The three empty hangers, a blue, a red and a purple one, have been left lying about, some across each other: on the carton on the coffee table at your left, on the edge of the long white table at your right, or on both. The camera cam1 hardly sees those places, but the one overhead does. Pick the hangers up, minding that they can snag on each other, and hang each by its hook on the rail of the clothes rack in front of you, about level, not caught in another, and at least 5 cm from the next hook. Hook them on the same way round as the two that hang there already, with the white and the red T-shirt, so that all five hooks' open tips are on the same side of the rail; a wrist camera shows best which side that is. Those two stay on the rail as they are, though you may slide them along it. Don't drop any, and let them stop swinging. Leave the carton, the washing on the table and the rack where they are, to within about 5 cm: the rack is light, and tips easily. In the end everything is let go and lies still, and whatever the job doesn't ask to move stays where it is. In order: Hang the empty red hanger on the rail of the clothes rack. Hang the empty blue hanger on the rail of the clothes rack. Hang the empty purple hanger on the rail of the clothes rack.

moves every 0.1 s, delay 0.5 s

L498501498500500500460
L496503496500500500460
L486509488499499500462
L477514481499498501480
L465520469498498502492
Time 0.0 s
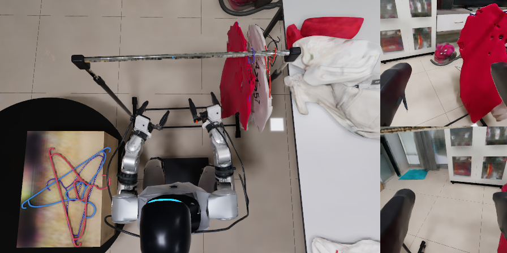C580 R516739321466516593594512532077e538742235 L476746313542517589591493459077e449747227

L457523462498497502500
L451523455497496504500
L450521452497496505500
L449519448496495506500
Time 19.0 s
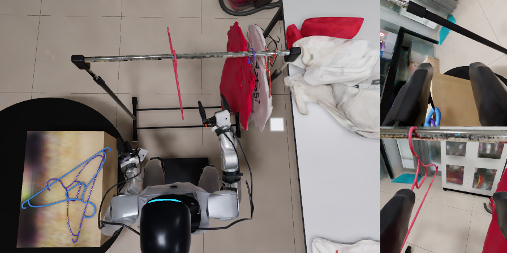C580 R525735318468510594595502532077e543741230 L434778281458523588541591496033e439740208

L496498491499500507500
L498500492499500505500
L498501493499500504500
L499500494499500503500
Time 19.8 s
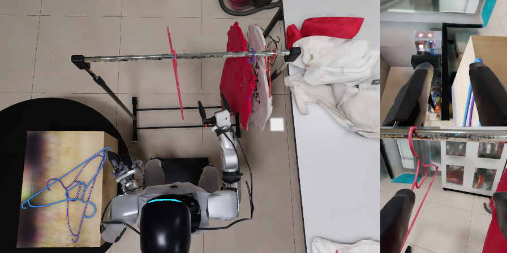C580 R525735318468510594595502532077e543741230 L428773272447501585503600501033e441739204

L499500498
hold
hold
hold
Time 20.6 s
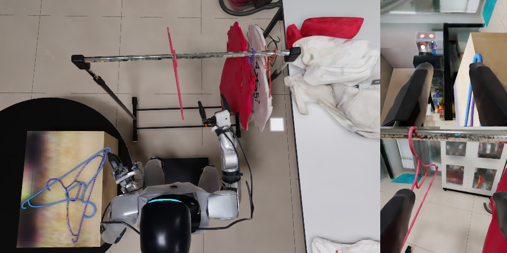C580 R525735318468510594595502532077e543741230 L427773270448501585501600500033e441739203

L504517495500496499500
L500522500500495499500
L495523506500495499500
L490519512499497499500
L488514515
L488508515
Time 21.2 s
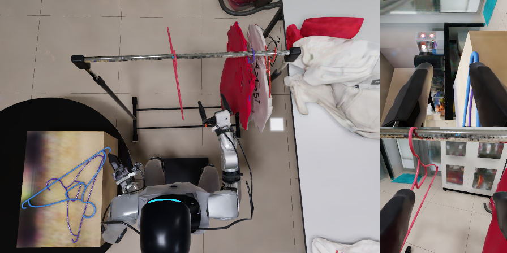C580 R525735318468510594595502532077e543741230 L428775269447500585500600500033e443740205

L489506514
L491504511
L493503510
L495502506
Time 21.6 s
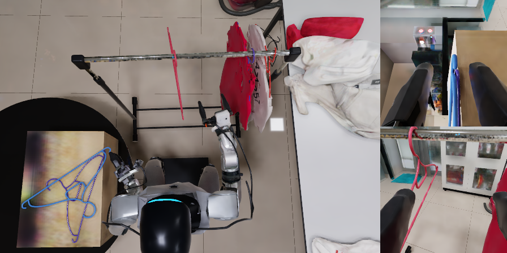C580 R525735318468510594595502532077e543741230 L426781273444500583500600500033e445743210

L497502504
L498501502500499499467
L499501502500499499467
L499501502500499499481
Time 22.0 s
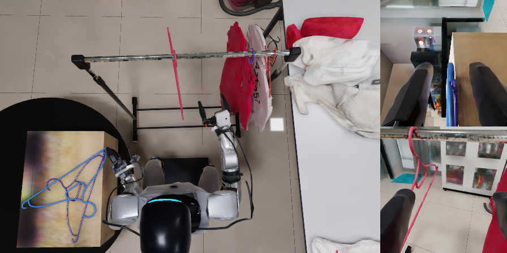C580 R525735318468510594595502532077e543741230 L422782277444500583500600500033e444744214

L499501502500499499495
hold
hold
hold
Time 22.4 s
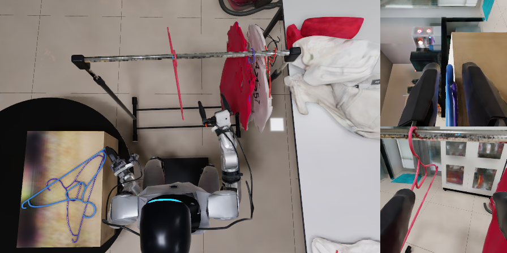C580 R525735318468510594595502532077e543741230 L422782278444500583500600499005e444744215

hold
hold
hold
L500498500
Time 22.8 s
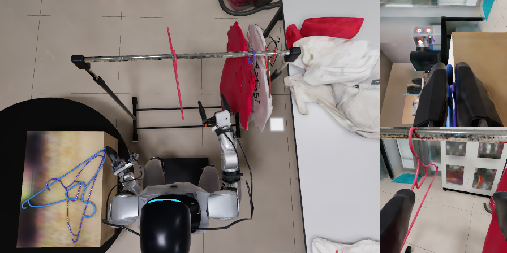C580 R525735318468510594595502532077e543741230 L422782278443501582501600499005e443743214

L500495500
L500483500
L500473499
L501460501
L502454502
L501462502
L501474502
L501487501
L500493500
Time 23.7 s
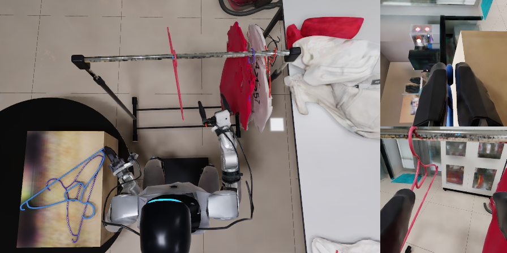C580 R525735318468510594595502532077e543741230 L421776278443503582502600498005e441742211

L500496499
L500497499
L500497499
L499497499
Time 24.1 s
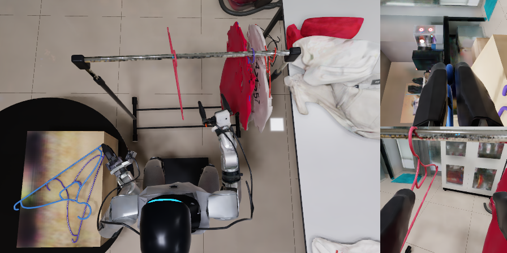C580 R525735318468510594595502532077e543741230 L422766279443502582503600500005e438739208

L500497500
hold
hold
hold
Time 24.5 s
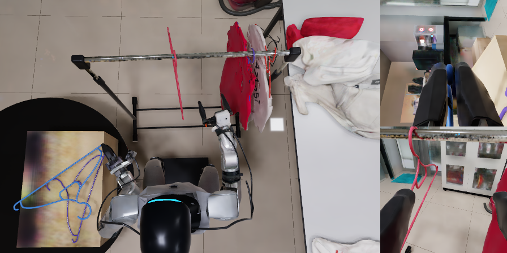C580 R525735318468510594595502532077e543741230 L422766279443502582502600500005e438739207

hold
L502500501499501500495
L505501503499503499495
L516501509496509497495
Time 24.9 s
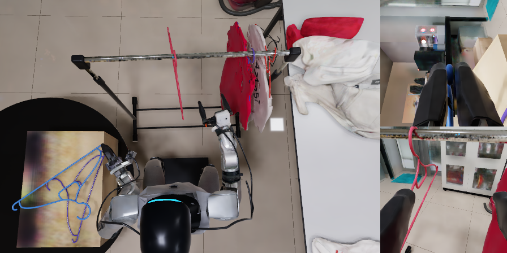C580 R525735318468510594595502532077e543741230 L422765279443501582501600500005e437739207

L526501514494515496495
L541500521491522494495
L551500526489527491495
L558500525486531490495
L560501522483532490495
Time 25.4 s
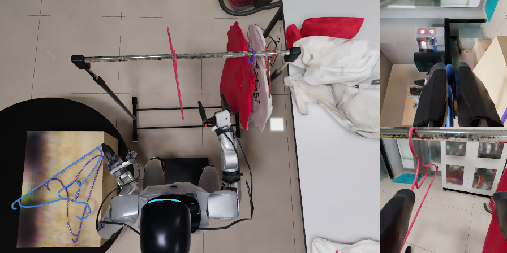C580 R525735318468510594595502532077e543741230 L423766280446504584502600497005e436738208

L562502514480532491495
L562503508479531491495
L561505498475530490495
L560506492473530489495
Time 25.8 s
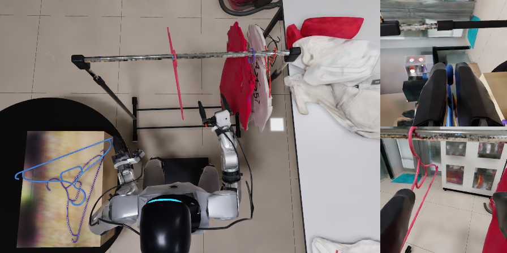C580 R525735318468510594595502532077e543741230 L438765289475519595508598483005e429735213

L559504483472530489495
L557503477471530490496
L552501472472530493495
L547500470473531496496
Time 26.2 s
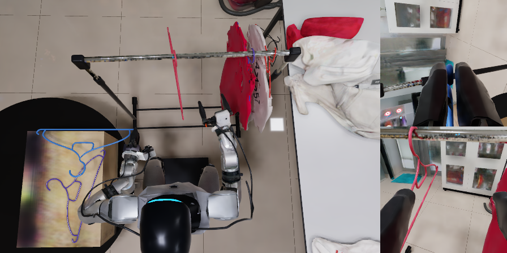C580 R525735318468510594595502532077e543741230 L459766294515543589506590456005e423731223

L536500471475533501496
L527500472477535505496
L512500478483535510496
L502499483487536514496
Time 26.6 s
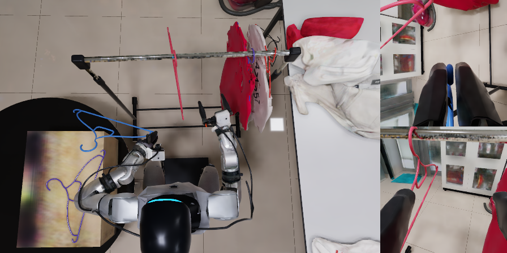C580 R525735318468510594595502532077e543741230 L478767288549564559494570429005e422728233

L486498493495535518496
L478496499501535519496
L467495506506533520496
L461493512510532521495
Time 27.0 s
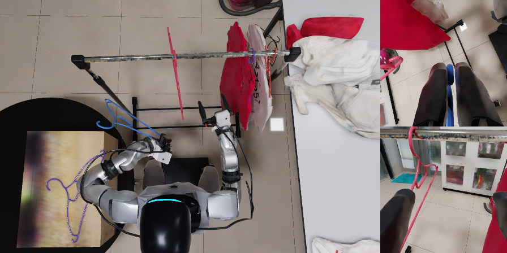C580 R525735318468510594595502532077e543741230 L489767279560578516459548422005e424726244

L457491518512531522495
L456488521513529522495
L462487522511524519495
L468487521510519516495e501474510
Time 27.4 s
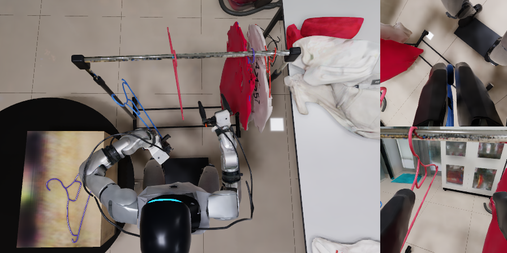C580 R525735318468510594595502532077e543741230 L482767277541591491420530448005e426720254

L481489516507511510495e501477509
L489492510504506506495
L498496505
L501494507
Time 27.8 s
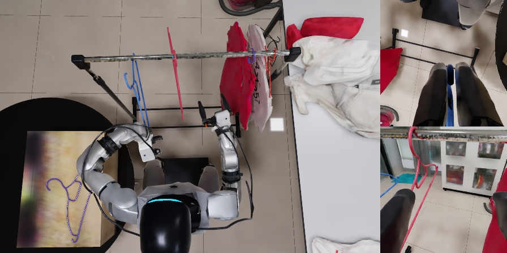C580 R525735318468510594595502532077e543741230 L466765282510599493402509484005e426713258

L503493507
L503492508502499498495
L504492508502499498495
L504494505
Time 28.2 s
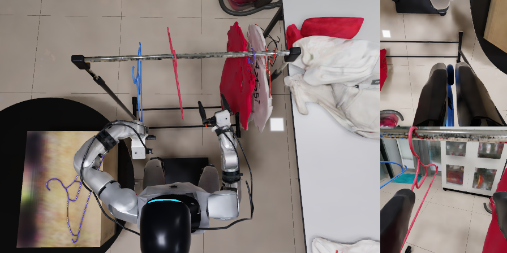C580 R525735318468510594595502532077e543741230 L459764284498600497400498496005e426708260

L504496502
L502498502
L501499501
hold
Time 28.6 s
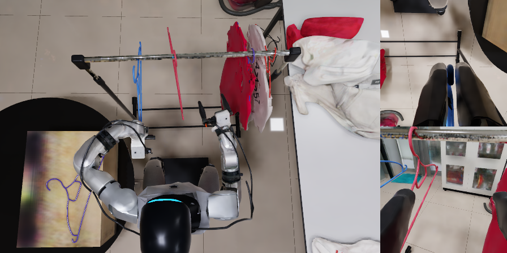C580 R525735318468510594595502532077e543741230 L459763285498600498400497495005e427708260

hold
hold
L500500501
L500500503
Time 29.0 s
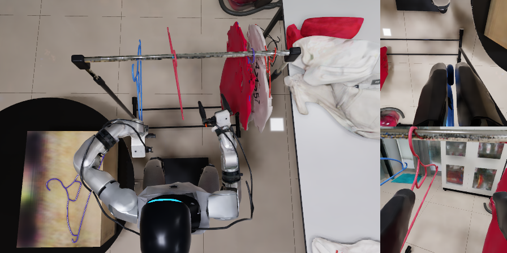C580 R525735318468510594595502532077e543741230 L460762286499600499400499495005e427707261

L500500509
L500501514
L500503522e515493513
L499506527e520493516
L495512528
L493518525
L492519520
L492520515
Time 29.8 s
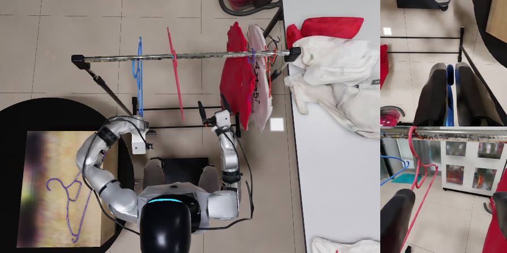C580 R525735318468510594595502532077e543741230 L461761291500600499400500496005e430707263

L492517509
L493514504
L493509501
L495506500
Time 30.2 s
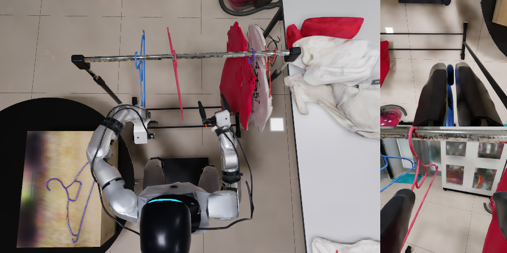C580 R525735318468510594595502532077e543741230 L462766300501600499400501496005e438707268

L496504499
L496504499
L496503499
L496503499
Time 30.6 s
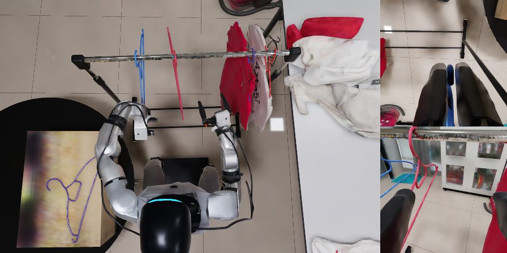C580 R525735318468510594595502532077e543741230 L461771302500600499400500495005e442709270

L497502498
L498502499
hold
hold
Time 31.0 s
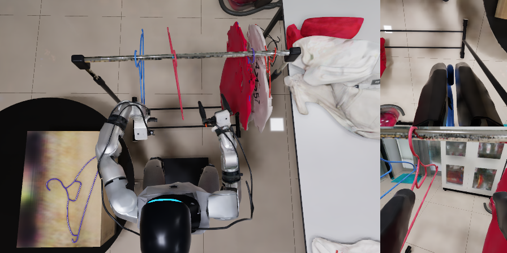C580 R525735318468510594595502532077e543741230 L460771303500600499400500495005e443709270

hold
hold
L501499500500500500529
L501500500500500500529
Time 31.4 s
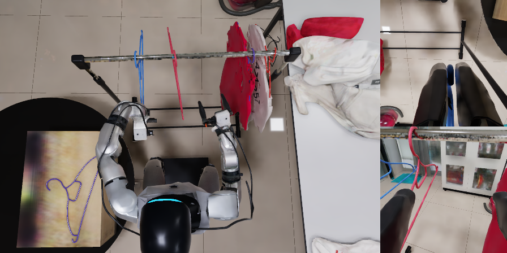C580 R525735318468510594595502532077e543741230 L459772302499600499400499495005e443709270

L501500500500500500520
hold
hold
hold
hold
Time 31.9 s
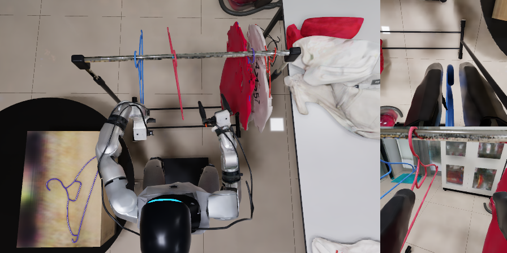C580 R525735318468510594595502532077e543741230 L459772302499600499400499495029e443709270

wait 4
L500498500
L500496500
L500487500
L499478501
L498466500500497498500
L497459499500493497500
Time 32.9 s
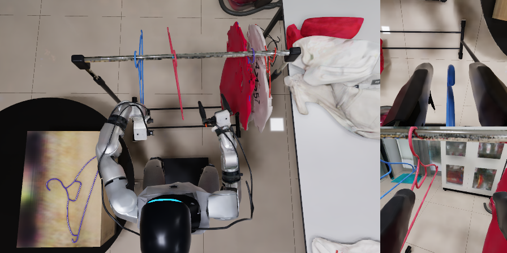C580 R525735318468510594595502532077e543741230 L460772302499600499400499495032e442709270

L487468496499480495489
L479481493498469494489
L471496490497461496494
L470505489497459498500
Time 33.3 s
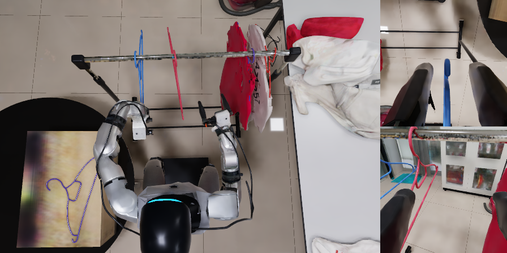C580 R525735318468510594595502532077e543741230 L458765302498600499400498494032e439707269

L468511489497458500500
L467513488497457501500
L467515486498457501500
L466516485499457502500
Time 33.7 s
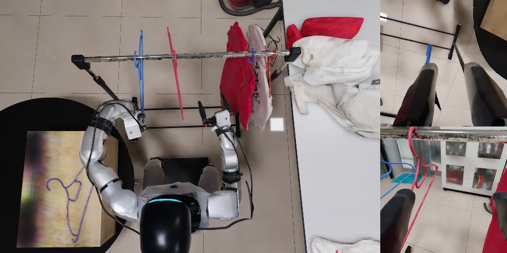C580 R525735318468510594595502532077e543741230 L450757300502600498408501461023e430703264

L465515483500458504500e486496480
L464515481500458505500
L463515476499457506500
L464515474499457507500
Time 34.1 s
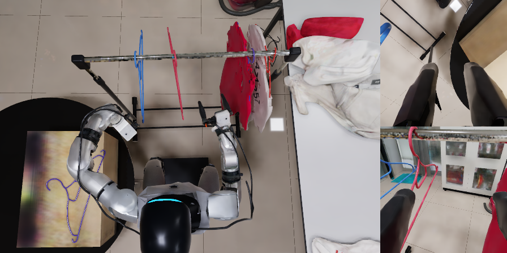C580 R525735318468510594595502532077e543741230 L438762294502600494440496420023e422703256

L463511472500458510500
L463509470500458511500
L463506468499459513500
L465503466499460514500
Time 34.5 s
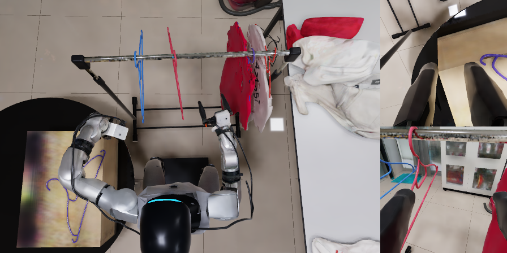C580 R525735318468510594595502532077e543741230 L425768286500600493488493401023e418702249

L469500470499466514500
L473499472499472513500
L482499482499482509500
L487499488500489506500
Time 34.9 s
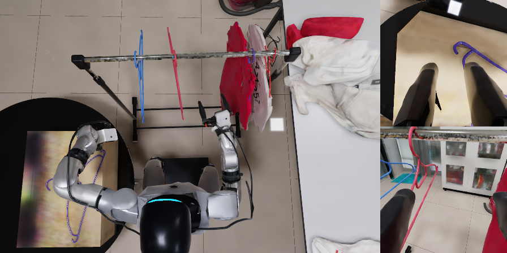C580 R525735318468510594595502532077e543741230 L413772275492599489539493408023e415701243

L492499495500496503500
L494499497
L495499498
L496499498
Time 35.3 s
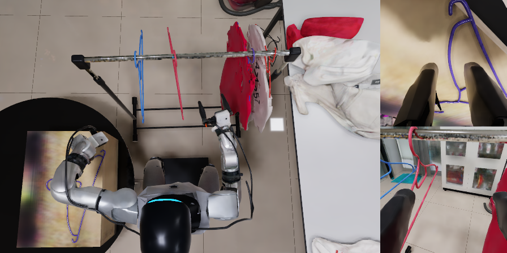C580 R525735318468510594595502532077e543741230 L406772266483597482568499427023e414701240

L496499498
L495499498
L496500499
L498500500
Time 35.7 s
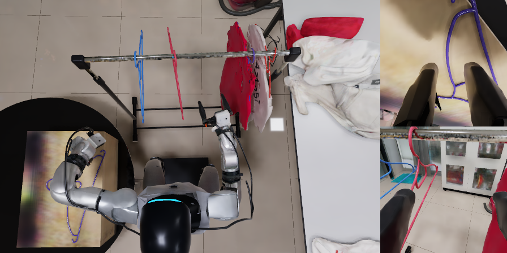C580 R525735318468510594595502532077e543741230 L405772265482597482571500429023e414700240

L498499500
hold
hold
hold
hold
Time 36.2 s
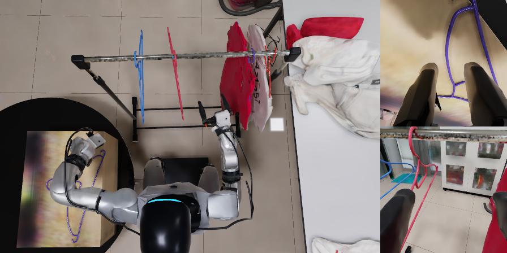C580 R525735318468510594595502532077e543741230 L404772265482597482571500429023e414700240

L500502499
L499504499
L499510498
L500516498
L501522497
L500524497
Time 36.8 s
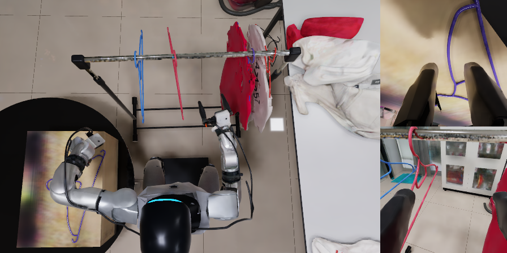C580 R525735318468510594595502532077e543741230 L404772264481596481571500430023e414701240

L499521498
L499518499
L501512499
L502508498
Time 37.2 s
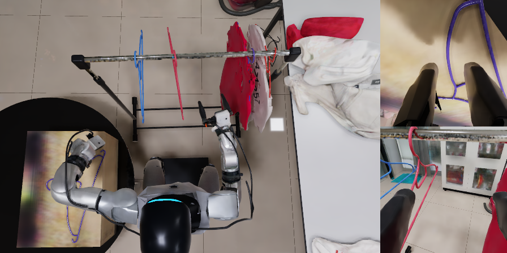C580 R525735318468510594595502532077e543741230 L403776263480596481570500429023e414703240

L509504494501502499500
L517503491500506499500
L523502487500510498500
L524501486500512499500
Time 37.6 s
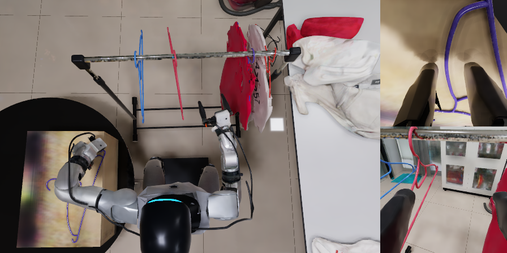C580 R525735318468510594595502532077e543741230 L403783261480596481570501429023e415706240

L525500483499513499500
L526501483499514499500
L524501480499514500500
L522501479499514500500
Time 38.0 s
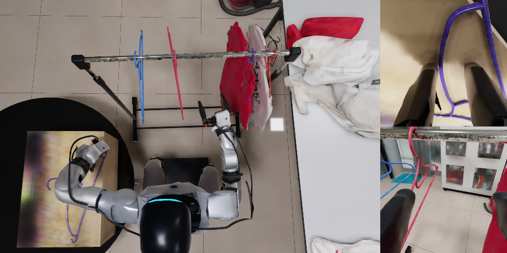C580 R525735318468510594595502532077e543741230 L407784259480597484566501425023e414706239

L521500478499514499500
L521500477499514499500
L520501476498515499500
L519501476497515499500
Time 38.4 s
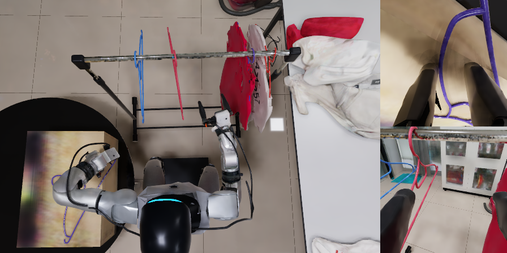C580 R525735318468510594595502532077e543741230 L415784255477597488553502415023e414705237

L518504478490514497500
L515506479484513496500
L509506485477509495500
L503506488472505495500
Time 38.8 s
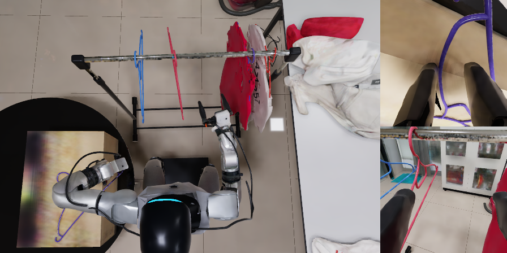C580 R525735318468510594595502532077e543741230 L422784248476597491538501408023e414706237

L500506490470502495500
L499505489469501495500
L498502490470500495500
L498500492471500495500
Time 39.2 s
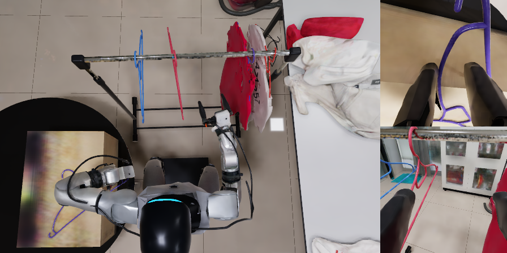C580 R525735318468510594595502532077e543741230 L427785244479596481524486404023e415708240

L498499493476500496500
L499499495480501497500
L499498497487500498500
L499499499492500499500
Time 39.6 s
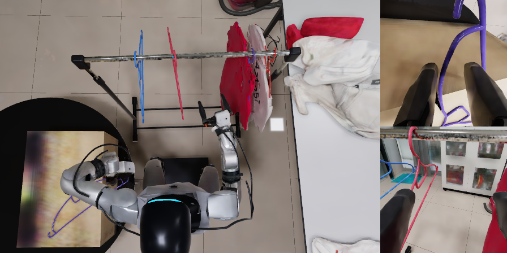C580 R525735318468510594595502532077e543741230 L427786242485585450520453414023e418711247

L499499499496500499500
hold
L501499498
L501499498
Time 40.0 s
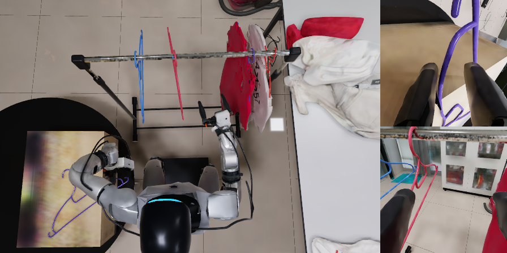C580 R525735318468510594595502532077e543741230 L428786241489571430517432428023e422715251

hold
hold
hold
L498500503500504500500
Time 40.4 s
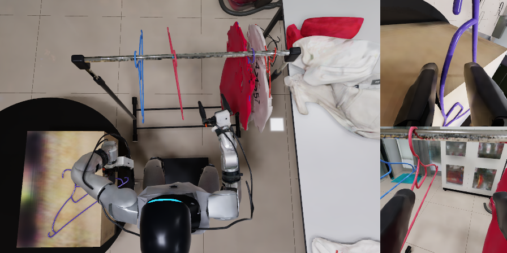C580 R525735318468510594595502532077e543741230 L427786241490569429517431430023e423716252

L496501506500507500500
L493501506500509500500
L492501506500508500500
L494501504500505500477
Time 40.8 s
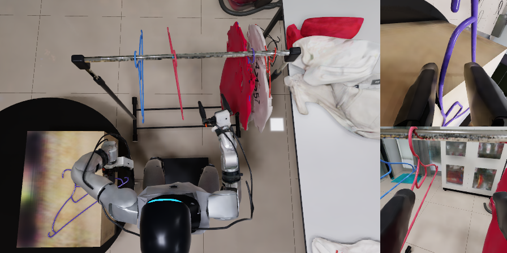C580 R525735318468510594595502532077e543741230 L427786241489569428517430430023e423716252

L497501502500502501477
L499500501500501501491
hold
hold
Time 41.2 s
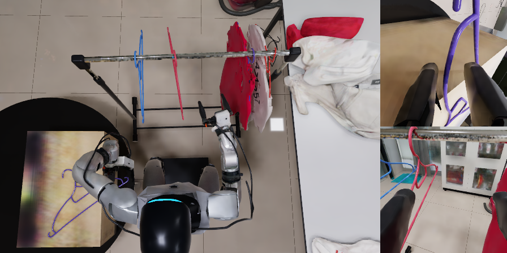C580 R525735318468510594595502532077e543741230 L426786242485569429510430430023e423716253

hold
hold
hold
hold
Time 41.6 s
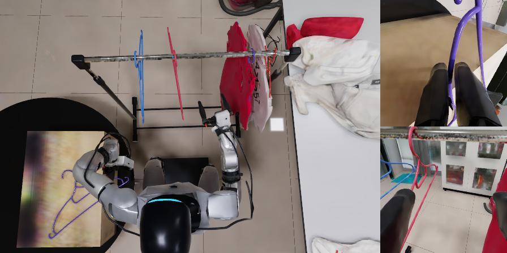C580 R525735318468510594595502532077e543741230 L425786243483569429509430430004e424716253

hold
L500499500
L500497500
L499489500
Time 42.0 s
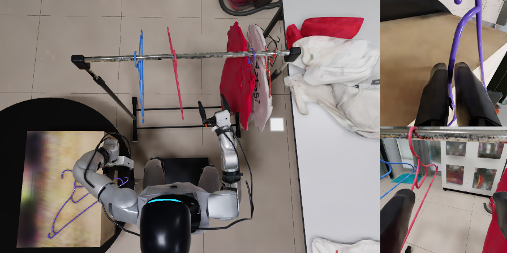C580 R525735318468510594595502532077e543741230 L425786243483569429509430429004e423715253

L499481499
L499468499
L501459498
L502458506505508498497
L503462513511516496497e492463491
L503469523517525495497e494466490
L503475525520530494497
